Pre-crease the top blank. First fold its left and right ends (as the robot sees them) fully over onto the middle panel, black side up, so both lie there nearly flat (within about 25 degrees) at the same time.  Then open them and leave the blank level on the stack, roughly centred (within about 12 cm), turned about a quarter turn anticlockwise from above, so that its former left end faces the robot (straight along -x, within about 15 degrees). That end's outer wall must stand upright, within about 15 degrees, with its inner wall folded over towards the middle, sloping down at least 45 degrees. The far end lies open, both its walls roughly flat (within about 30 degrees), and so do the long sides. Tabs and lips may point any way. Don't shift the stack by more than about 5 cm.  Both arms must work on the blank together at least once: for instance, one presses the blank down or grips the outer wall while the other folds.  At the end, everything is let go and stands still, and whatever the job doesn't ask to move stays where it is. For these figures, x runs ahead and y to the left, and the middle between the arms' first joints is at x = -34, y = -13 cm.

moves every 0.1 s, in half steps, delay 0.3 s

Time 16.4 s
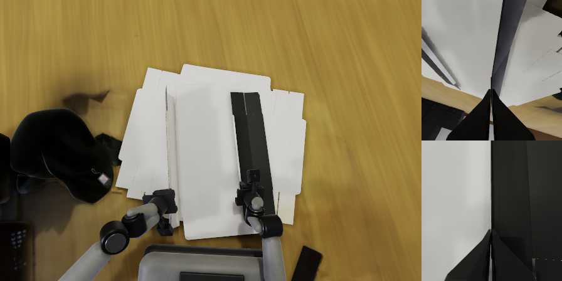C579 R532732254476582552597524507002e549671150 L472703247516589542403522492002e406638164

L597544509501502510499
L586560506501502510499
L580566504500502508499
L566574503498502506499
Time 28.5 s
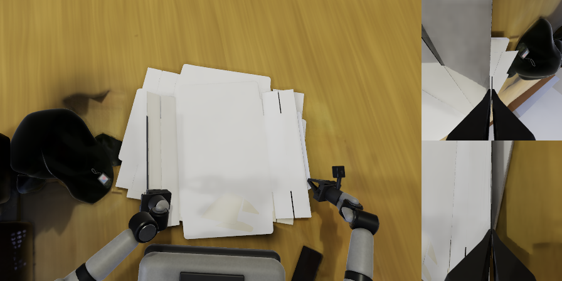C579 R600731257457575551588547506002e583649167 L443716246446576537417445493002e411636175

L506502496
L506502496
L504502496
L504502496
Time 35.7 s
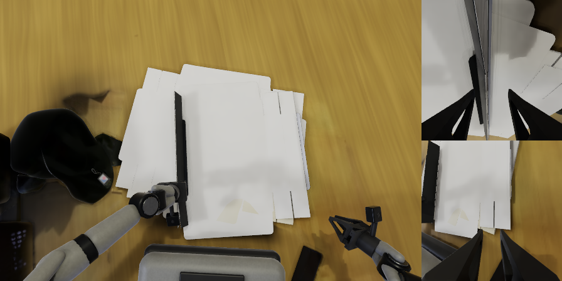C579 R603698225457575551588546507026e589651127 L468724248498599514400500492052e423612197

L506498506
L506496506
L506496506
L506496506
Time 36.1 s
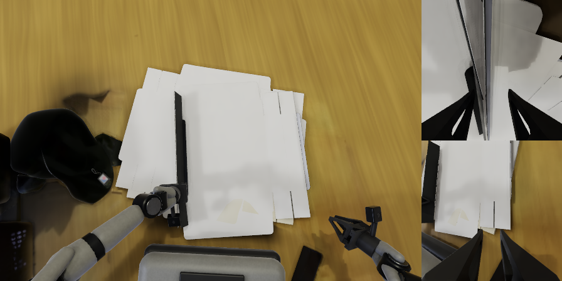C579 R603698225457575551588546507026e589651127 L468728247499599514400500492052e425616197

L504496504
L504498504
hold
hold
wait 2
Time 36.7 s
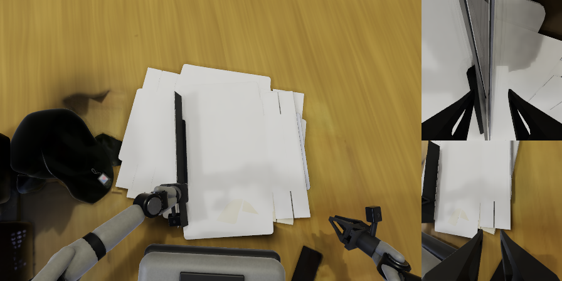C579 R603698225457575551588546507026e589651127 L469728247500599514400501492052e425616197

L498498500500500502460
L498498500500500502460
L498500498500500500462
L498502498500500500483
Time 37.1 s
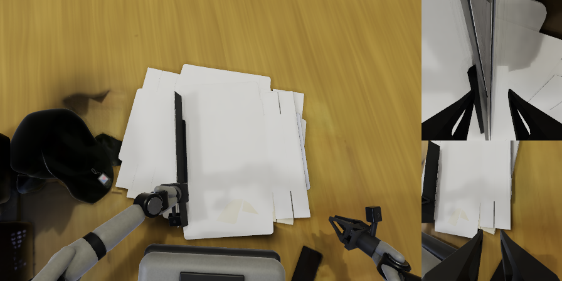C579 R603698225457575551588546507026e589651127 L469728248500599514400501492028e425616197

L498502498500500500494
L498502498500500502494
L500502498500500500494
hold
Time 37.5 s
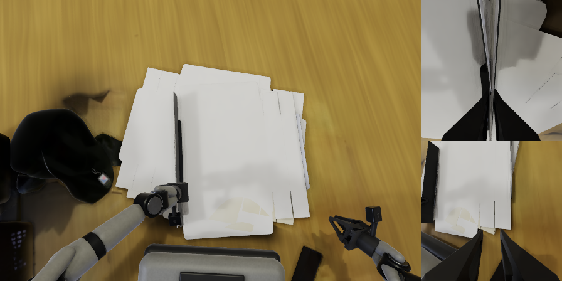C579 R603698225457575551588546507026e589651127 L469728248500599514400501492007e425615198

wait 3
L508500496500490500494
L518500491500480500494
L531500484498466500494
L541502478498458500494
L551504469498454500494
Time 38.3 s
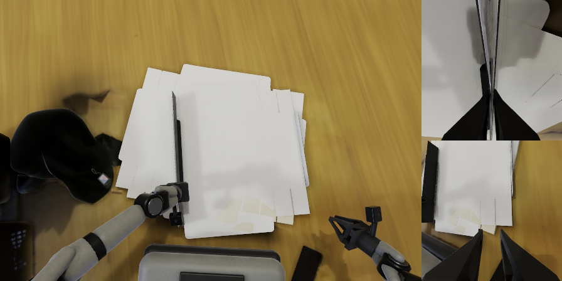C579 R603698225457575551588546507026e589651127 L471727248498599516401501486007e425616197

L558504463496454498494
L566504457496456498494
L570504454496460498494
L572506458496460498494
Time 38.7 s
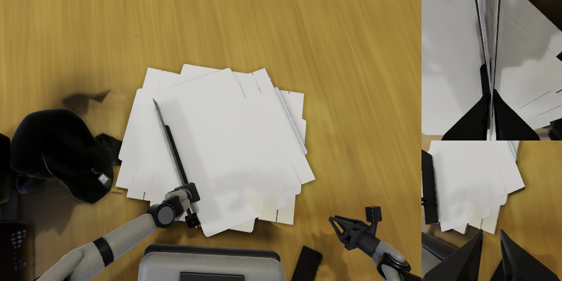C579 R603698225457575551588546507026e589651127 L480727244493599515410501456007e426621196

L574506460496460498494
L578506464494462498494
L581506470494462498494e556558495
L583504480496462496494e566558495
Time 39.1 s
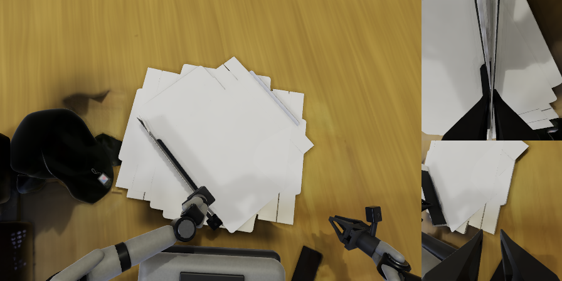C579 R603698225457575551588546507026e589651127 L492727239490599514427502431007e432629196

L581504488498460496494
L580504496498460498494
L580502502498460498494
L583498508498462498494
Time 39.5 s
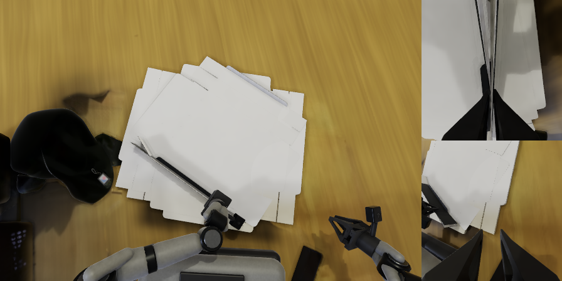C579 R603698225457575551588546507026e589651127 L507727235488599509449502414007e444638195

L583498510498462498494
L579498512498464496494
L575500510496468496494
L557500509498476496494
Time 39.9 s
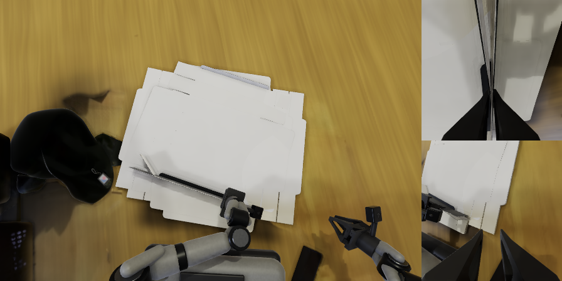C579 R603698225457575551588546507026e589651127 L521728238485599506475502403007e461643195

L544498508500482498494
L524500505500490498494
L512498501
hold
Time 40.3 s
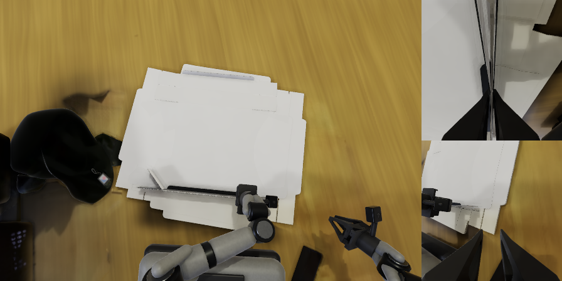C579 R603698225457575551588546507026e589651127 L531728240486599502493501400007e476643195

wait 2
L502500502500500498539
L502500502500500500539
L502500500500500500531
L502500500500502500511
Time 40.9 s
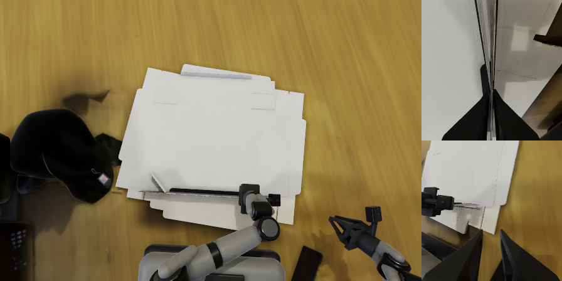C579 R603698225457575551588546507026e589651127 L533728240486599501495501400014e479643194

hold
hold
hold
L500478500
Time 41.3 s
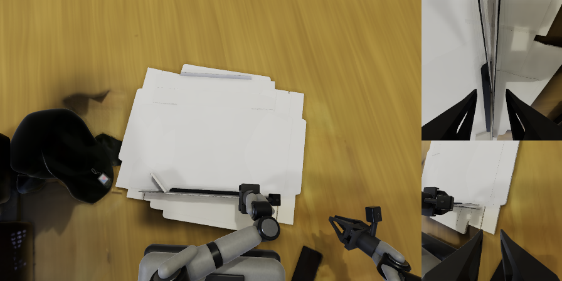C579 R603698225457575551588546507026e589651127 L533728240486599501495501400045e478642195

L500458500
L492426498498504500500
L482410495498510500500
L452402494500522502500
L427404492500534504500
L415412492500534506500
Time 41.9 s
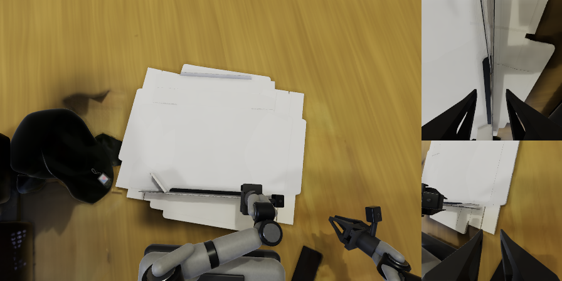C579 R603698225457575551588546507026e589651127 L532712239489599503489501401045e469636200

L417418492500534506500e401406527
L437442489498526504500e431416520
L454456500502518504500
L476480501500508504500
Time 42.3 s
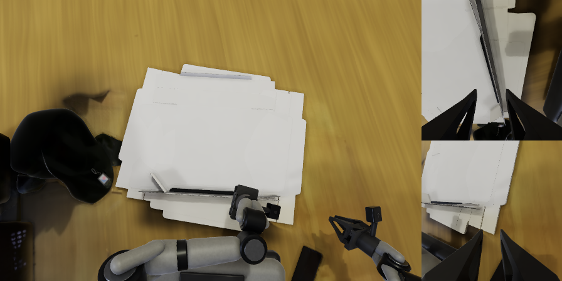C579 R603698225457575551588546507026e589651127 L521696237489599504469501405045e454626205

L490498491
L495506488
L495506488
L495506490
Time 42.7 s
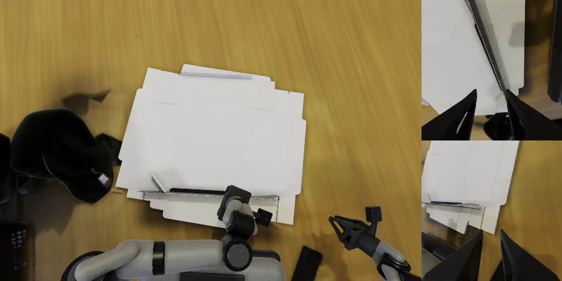C579 R603698225457575551588546507026e589651127 L516689239488599508462503407045e446617207

L497506490
L498504492
L498502496
hold
hold
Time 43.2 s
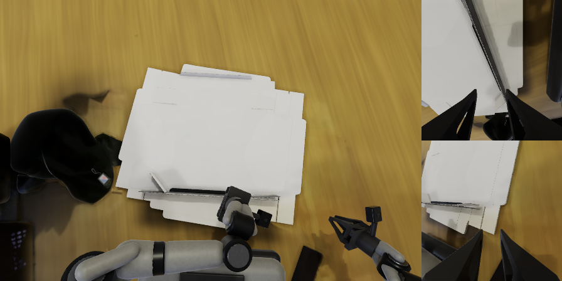C579 R603698225457575551588546507026e589651127 L515690237488599506462501408045e446617207

hold
hold
hold
hold
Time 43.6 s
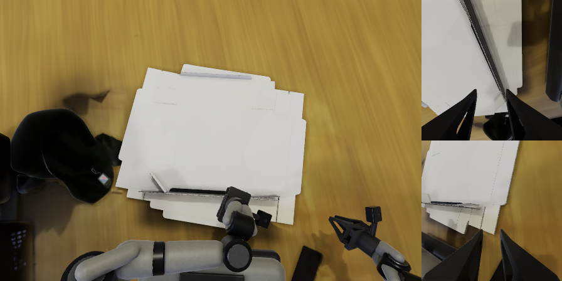C579 R603698225457575551588546507026e589651127 L515690237487599506461501408045e446617207

hold
hold
hold
hold
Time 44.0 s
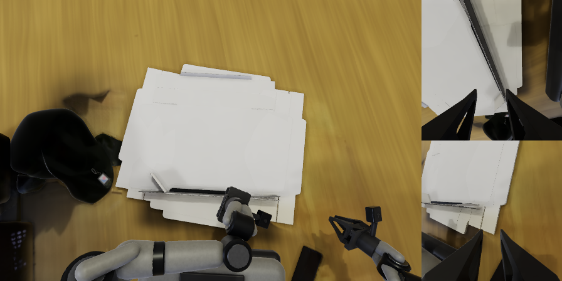C579 R603698225457575551588546507026e589651127 L515690237487599506461501408045e446617207

hold
hold
hold
hold
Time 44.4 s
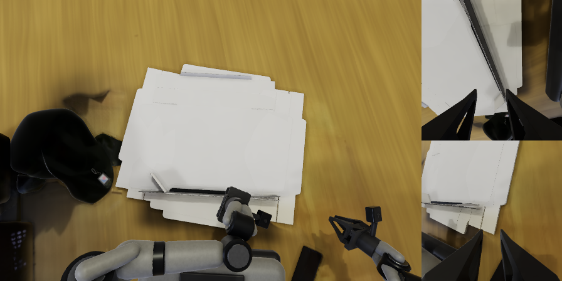C579 R603698225457575551588546507026e589651127 L515690237487599506461501408045e446617207

done
